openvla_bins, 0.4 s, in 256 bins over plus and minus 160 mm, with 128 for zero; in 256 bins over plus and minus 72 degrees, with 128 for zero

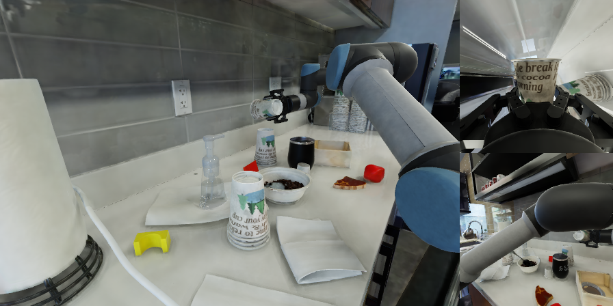R 152 -180 898, -83 25 -50, 18 97 19, 71. Camera 316, -4 -95 -31

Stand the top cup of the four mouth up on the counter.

138 155 170 197 121 166 213
